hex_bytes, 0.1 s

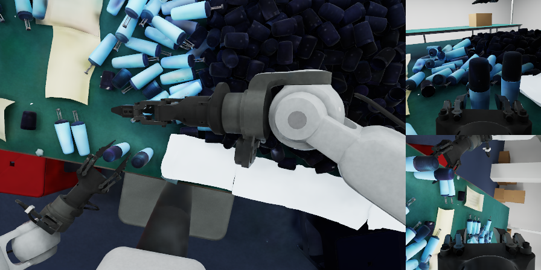R -136 464 -6, -91 41 2, -41 -91 -8, 53. L -213 659 -116, 62 28 73, 76 2 -65, 53. Camera 721, 1 99 -12, 100 -1 0

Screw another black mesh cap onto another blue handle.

80080080080080080067180C8007AC7FC7F77FF659
